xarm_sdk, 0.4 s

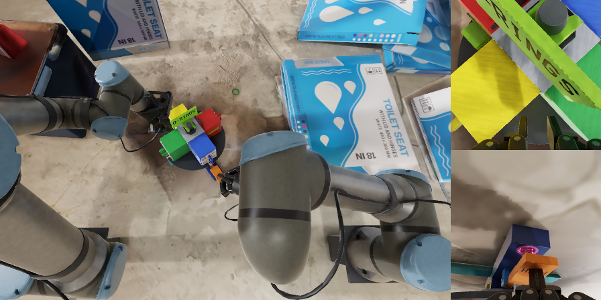R 267 12 74, 41 58 -70, -82 57 0, 1. L 443 213 167, -3 -26 -96, -99 11 0, 22. Camera 75 7 945, 33 -1 -94, -1 -100 1
right.set_servo_cartesian([267.2, 11.8, 74.2, -179.9, 45.2, -124.8])
right.set_gripper_position(6)
left.set_servo_cartesian([442.6, 213.3, 167.2, -179.9, -15.4, -96.6])
left.set_gripper_position(218)

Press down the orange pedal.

right.set_servo_cartesian([266.4, 11.7, 69.4, -179.9, 45.2, -124.9])
right.set_gripper_position(0)
left.set_servo_cartesian([441.6, 212.0, 162.9, -180.1, -15.5, -96.5])
left.set_gripper_position(219)
